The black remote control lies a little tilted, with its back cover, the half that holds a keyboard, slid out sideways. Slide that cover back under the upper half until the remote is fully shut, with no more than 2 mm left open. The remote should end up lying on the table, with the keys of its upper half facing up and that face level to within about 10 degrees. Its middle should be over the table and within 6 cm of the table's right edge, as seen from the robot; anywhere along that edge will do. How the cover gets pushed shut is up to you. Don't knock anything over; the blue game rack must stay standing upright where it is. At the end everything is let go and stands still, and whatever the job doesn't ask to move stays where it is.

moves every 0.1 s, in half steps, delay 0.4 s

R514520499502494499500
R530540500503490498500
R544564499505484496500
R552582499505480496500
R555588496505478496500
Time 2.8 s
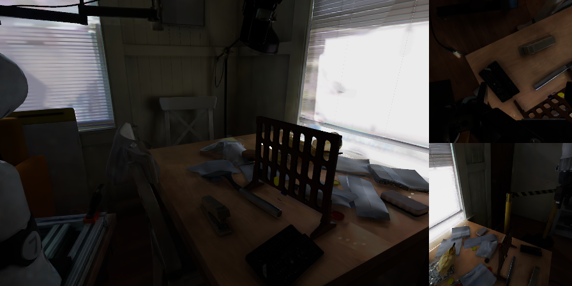C518 R515494348481598508497491600088e411424319

R542566496505482496500
R540564497504482495500
R539566498505482494500
R540576497505480494500
R530562497504484495500
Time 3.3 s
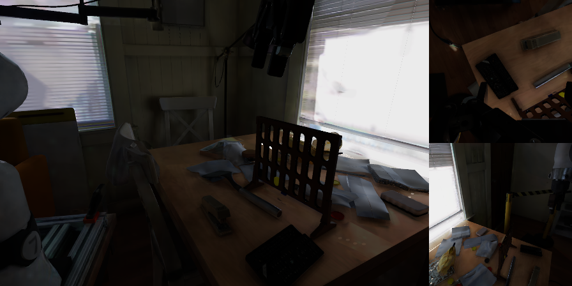C518 R522505348482598509489489599088e417424320

R529568498505482496500
R530572500505480494500
R534582499505478494500
R526564501506484495500
R524570499506484495500
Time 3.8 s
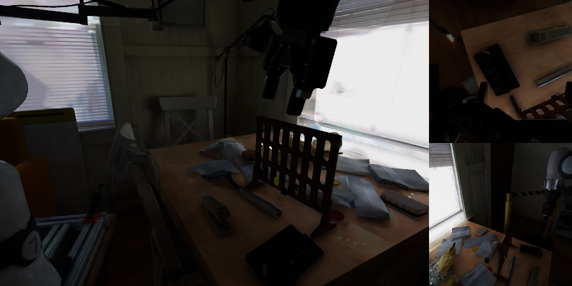C518 R528518348483598509480488597088e425424321

R526574501506482495500
R527584502508480494500
R519566506506484495500
R519570506509484496500
R519574506509482496500
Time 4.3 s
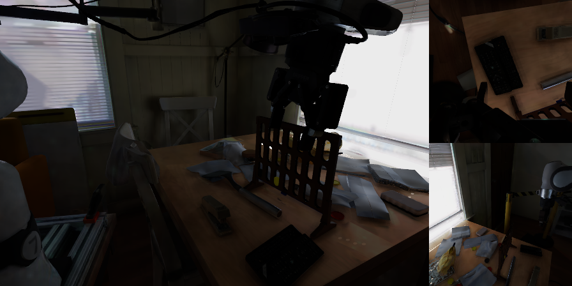C518 R533532347484598509470487595088e432424322

R522584506510480493500
R516566505508484494500
R514572505506484495500
R515576504508484494500
R516586505508482494500
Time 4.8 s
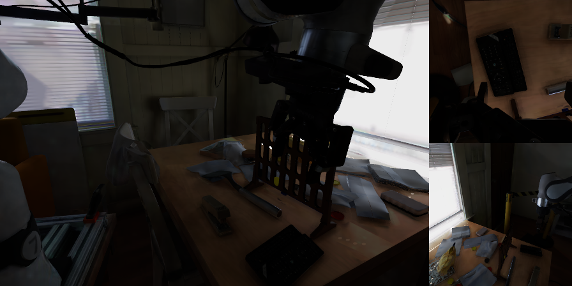C518 R536546347486599509461486591088e440426324

R512568503506486495500
R512572503506484495500
R512574503508482494500
R512578503508482494500
R510568503506484495500
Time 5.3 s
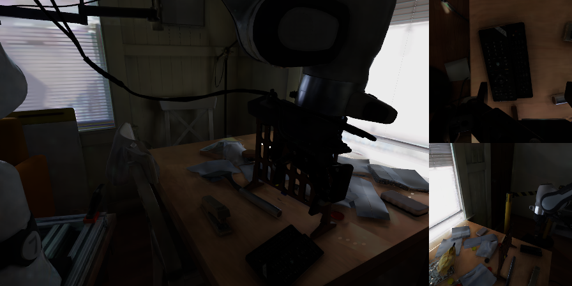C518 R538561347487599510452484586088e449429326

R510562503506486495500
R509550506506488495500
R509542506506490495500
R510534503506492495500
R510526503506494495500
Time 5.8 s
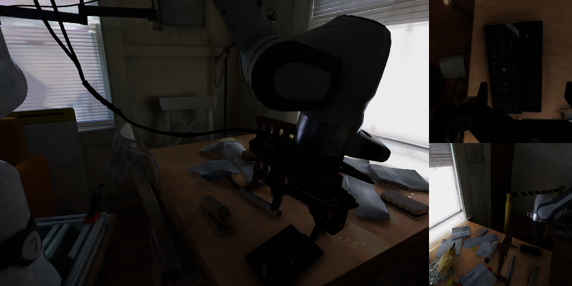C518 R539574347487599511444483581088e458433327

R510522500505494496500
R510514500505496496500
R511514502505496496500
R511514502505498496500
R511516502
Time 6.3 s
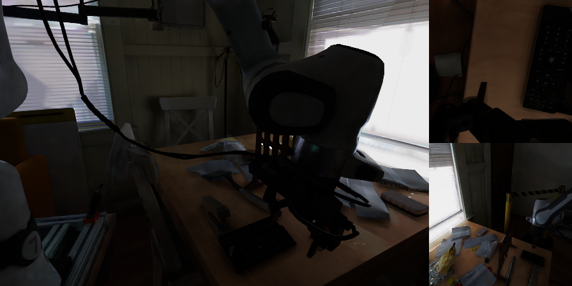C518 R539582347487598512440483578088e463436328

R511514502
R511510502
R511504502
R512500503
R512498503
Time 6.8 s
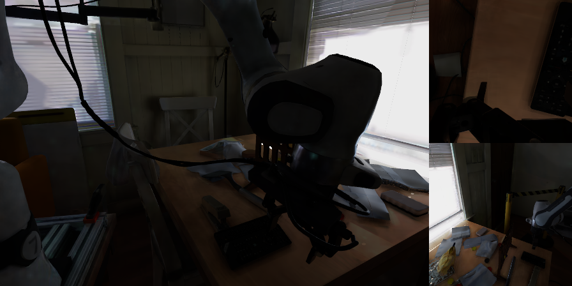C518 R539585347487598512439483577088e465437329

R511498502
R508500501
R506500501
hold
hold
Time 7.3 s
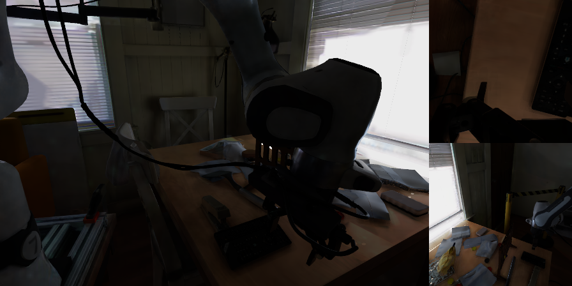C518 R539586347488598513439482577088e466437329

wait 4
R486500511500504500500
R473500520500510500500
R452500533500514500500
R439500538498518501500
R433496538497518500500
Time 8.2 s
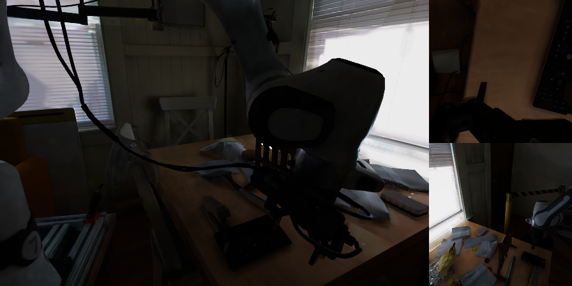C518 R540586348489598514438482577088e466438328

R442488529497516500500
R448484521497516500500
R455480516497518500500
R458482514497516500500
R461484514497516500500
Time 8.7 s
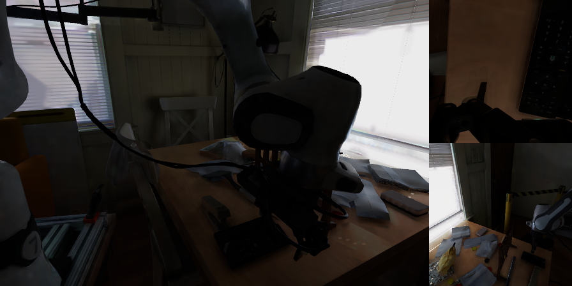C518 R535588354489598516443481580088e466437330

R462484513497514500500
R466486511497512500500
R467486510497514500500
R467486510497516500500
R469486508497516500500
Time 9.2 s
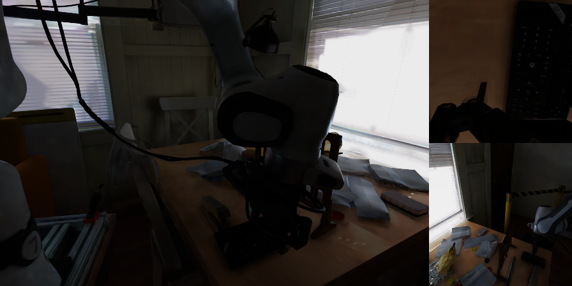C518 R530588357490598516448481583088e463436331

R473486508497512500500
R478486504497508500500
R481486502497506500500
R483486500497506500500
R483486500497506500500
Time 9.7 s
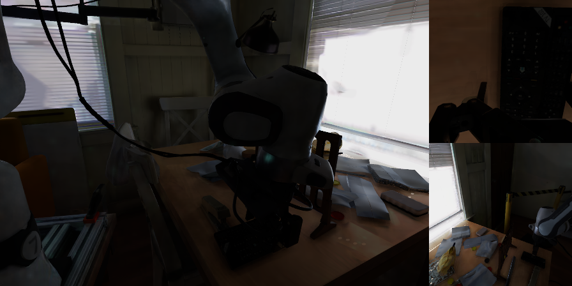C518 R528588359491598517453481586088e461435331

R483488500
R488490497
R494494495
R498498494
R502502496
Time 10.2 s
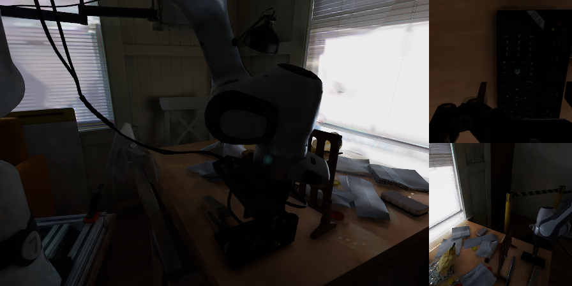C518 R526587360491598517455481588088e460434331

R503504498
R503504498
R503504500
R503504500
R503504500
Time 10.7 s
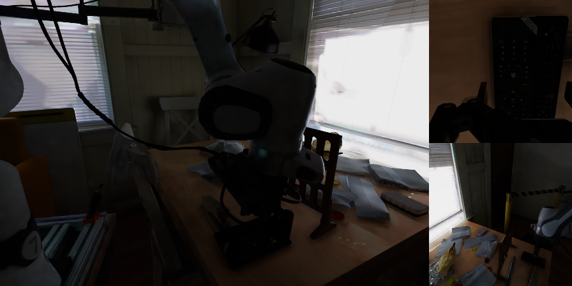C518 R525586359492598516457482588088e458433331

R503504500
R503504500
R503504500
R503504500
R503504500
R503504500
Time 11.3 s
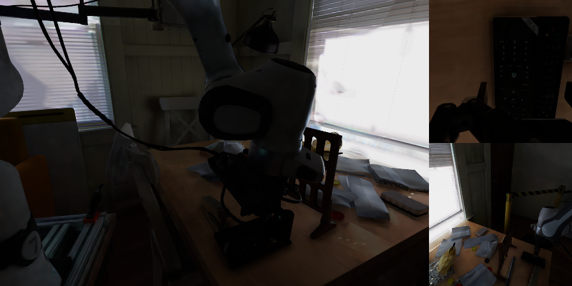C518 R525586359492598516456482588088e458433331

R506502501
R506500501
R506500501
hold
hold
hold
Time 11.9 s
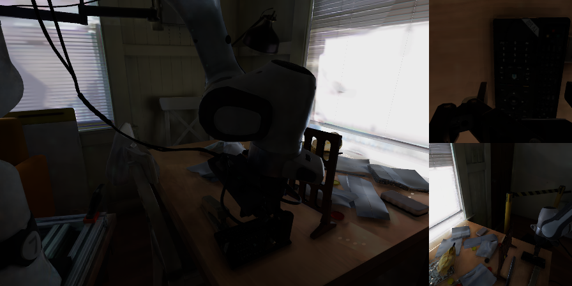C518 R525586359491598516456482588088e458433331

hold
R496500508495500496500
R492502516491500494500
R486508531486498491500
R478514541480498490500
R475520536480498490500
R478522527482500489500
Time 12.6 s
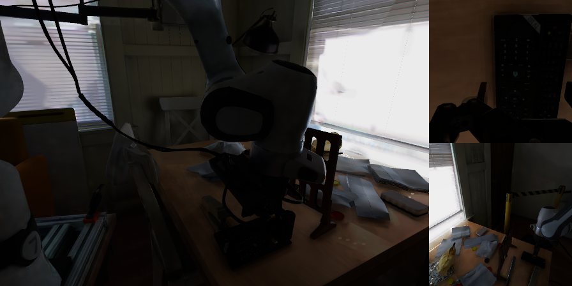C518 R526586359492599515456484588088e458433332

R483528510487500492500
R490534497491502494500
R496532485495502496500
R500530477
R506522468
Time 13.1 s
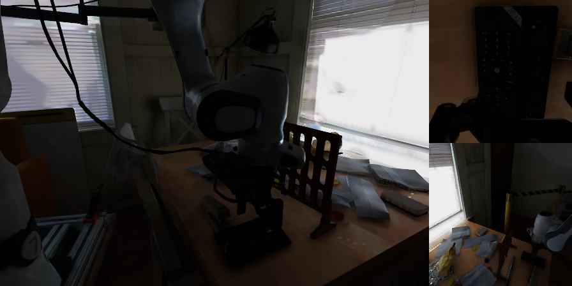C518 R524589366498600503454497589088e458434337

R511512462
R518504457
R521500452
R516492465
R510486480500494500500
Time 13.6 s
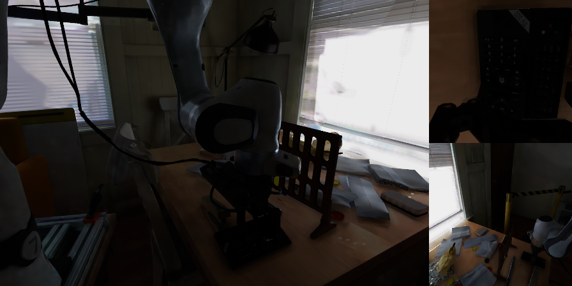C518 R524594365500600500455500589088e461437340

R503474490505494504500
R500462493512494506500
R501454484518494511500
R502448476526494515500
R502452476525496514500
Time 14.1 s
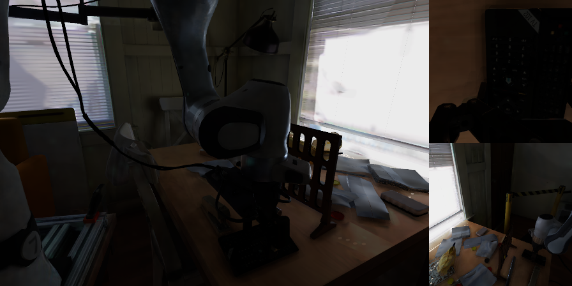C518 R527594358501600499457501590088e463437338

R501460482524496512500
R495470494520494510500
R489478506515494506500
R488484511511494504500
R487486512508496504500
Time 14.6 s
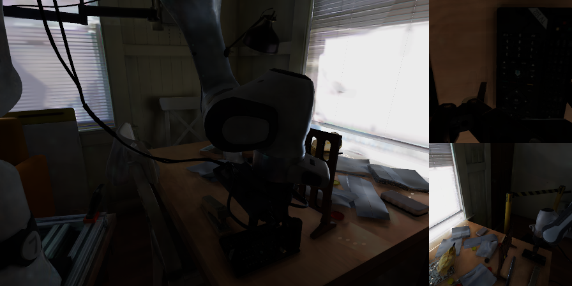C518 R530589354496600508457491590088e462435332

R487486512508496504500
R487486510508496504500
R492486506507496502500
R494488502
R497492500
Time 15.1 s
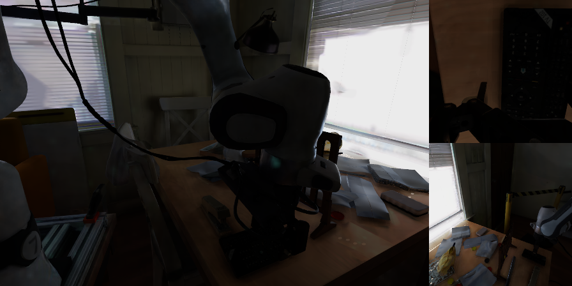C518 R530588353493599513456486589088e462435330

R497496500
hold
R497502500
R497504500
R496504498
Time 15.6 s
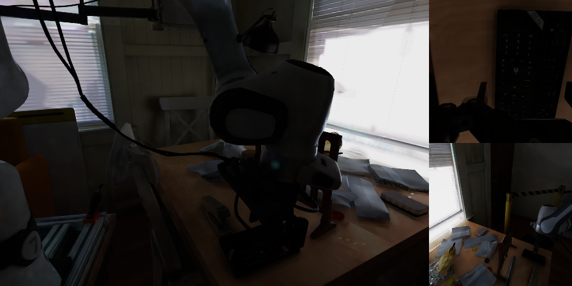C518 R529586354492598516455482588088e460434329

R496504498
R497504500
hold
hold
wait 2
R499514498499504498500
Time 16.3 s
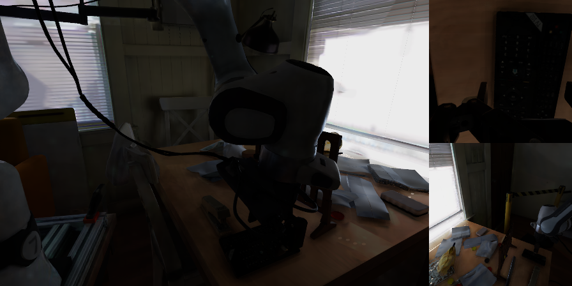C518 R528586354491598516455482587088e460434329

R496526498
R496536498499508498500
R500542500499508498500
R503540500499506498500
R506536501
R507532500
R508530501
R511522502
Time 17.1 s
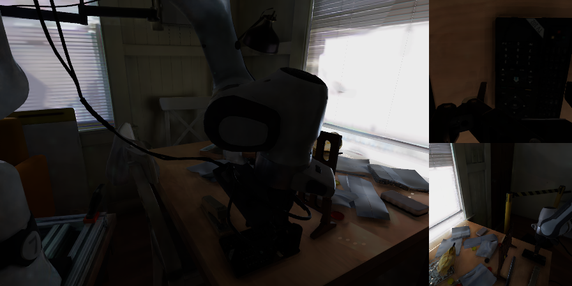C518 R527589354492598516458482589088e462435329

R511522502
R512520503
R512518506
R510518507
R512514506
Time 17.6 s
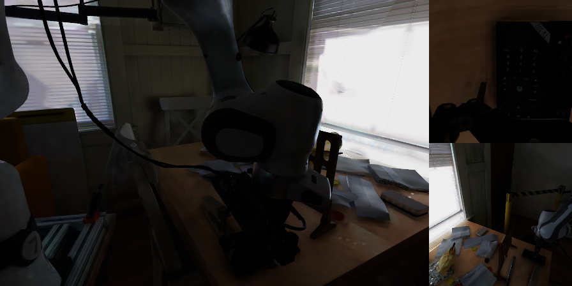C518 R526594354492598516459482589088e465437330

R512512506
R512512503
R512512503
R514512502
R514510502
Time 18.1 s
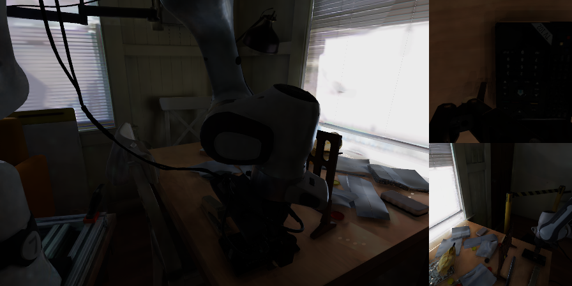C518 R526595355492598516459482589088e466437330

R511510502
R511508502
R506506501
R503502500
hold
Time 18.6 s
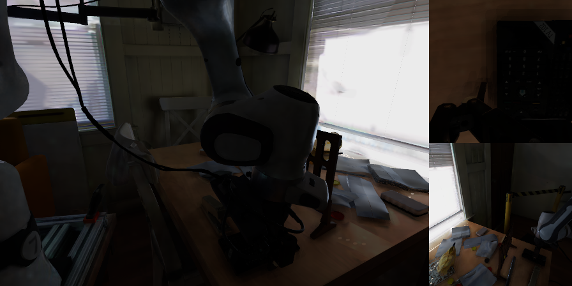C518 R526596355493598516459483589088e466438331

hold
hold
R496498505
R494498512
R490498517
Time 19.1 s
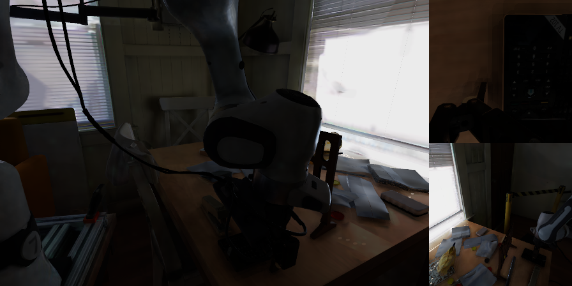C518 R527597355493598516459483589088e468439331

R488498521
R487498522
R485498524
R483502520
R483504518
R484506515
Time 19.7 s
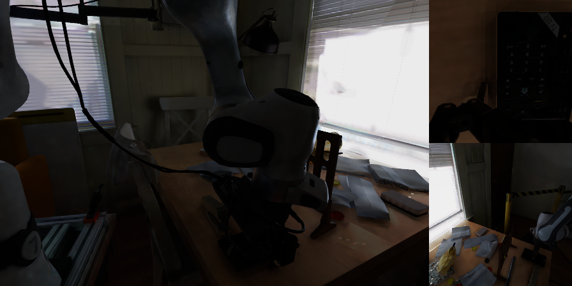C518 R527597357493598516458482589088e468439331

R484508512
R484508512
R484508512
R482508513
R482510513497506502500
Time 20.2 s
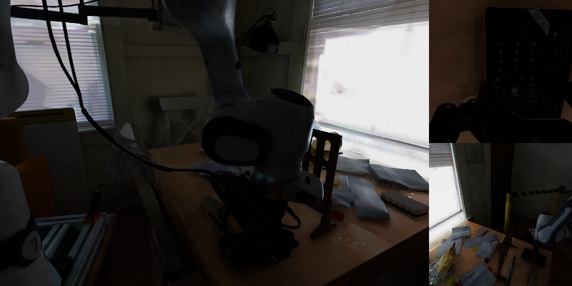C518 R526597360493598517457482588088e468439332

R481510512493506500500
R482512509489506498500
R482514506485504496500
R482514503481502494500
R483512500479502496500
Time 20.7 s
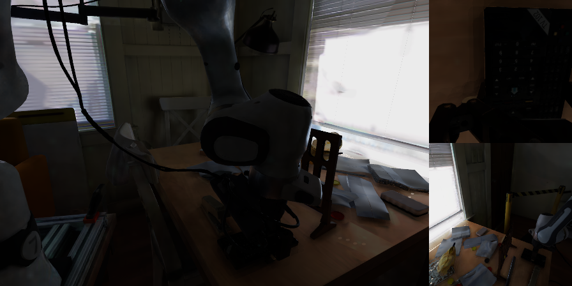C518 R526597361493598517457482588088e468439333

R482510499479502496500
R484504495479502496500
R485498494481502494500
R487490492484504495500
R487482492486504495500
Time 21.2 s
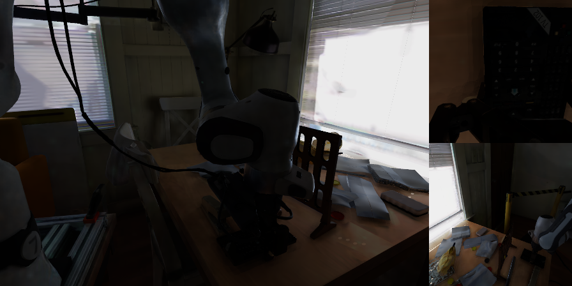C518 R526598362497599510457489590088e467439337

R487482492490504497500
R487484492493502498500
R487484492
R487484492
R487484492
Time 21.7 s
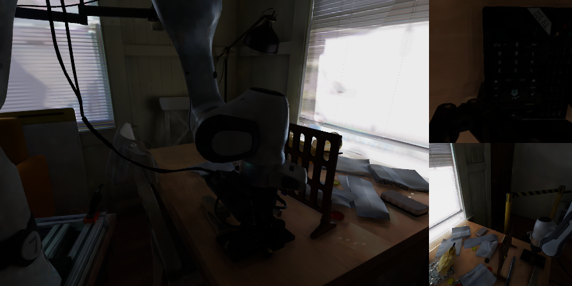C518 R526598363499600502457498590088e465440342

R487484492
R486484495
R492486499
R494488499
R497494500
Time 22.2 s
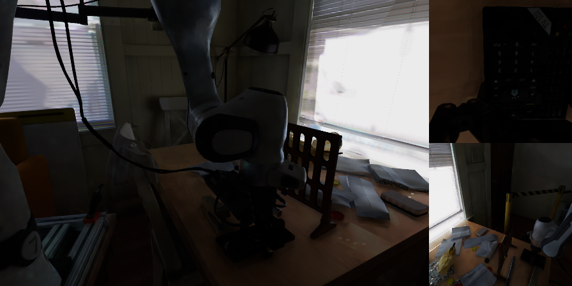C518 R526598362500600500457499590088e464439343

hold
hold
R503504500
R503504500
R503502500500500500460
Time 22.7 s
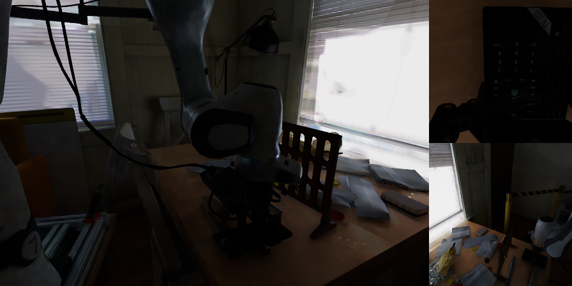C518 R524596362501600500458501591088e462437342

R503500500500500500460
R503500500500500500460
R503498500500500500460
R503496500500500500460
R503496500500500500460
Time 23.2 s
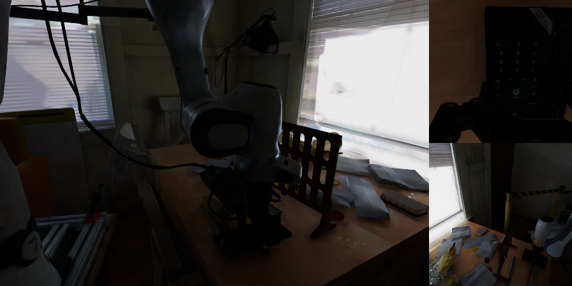C518 R524596362501600500458501591085e462437342

R505484496500500500460
R507472492500500500460
R518462471
R525456454
R534462432
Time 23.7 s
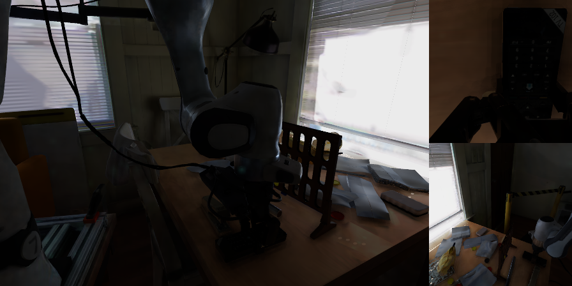C518 R524596361501600500458501591055e461437342

R540472420
R542484419
R539498428501494504490
R535508444501494504490
R530514457501494504490
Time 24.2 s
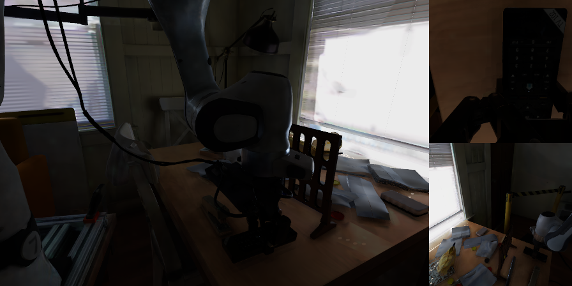C518 R528590355502600499460502592055e459435339

R527518470501494504490
R524524479501494504490
R520528487502494503490
R518530491502494503490
R518530494502494503490
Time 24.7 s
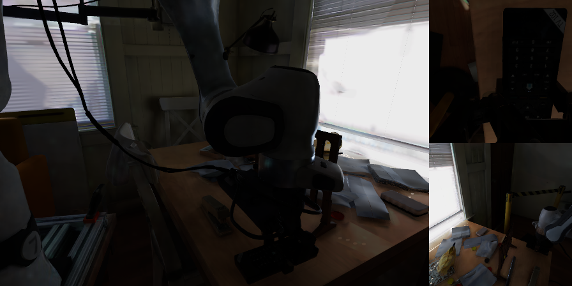C518 R533589342502600499460502592055e461435334

R519530498
R517532502
R516528505
R516524505
R518518504
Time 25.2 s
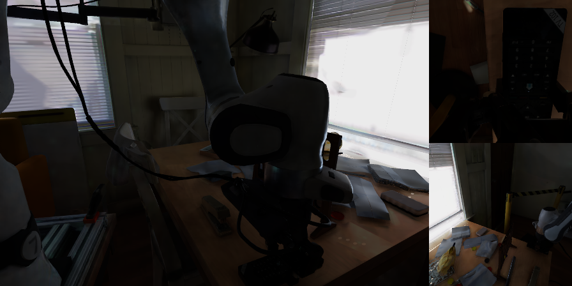C518 R534592339500600498459502591055e464437334

R518514504
R518512504505498496490
R516512505505498496490
R512510503
R508508501
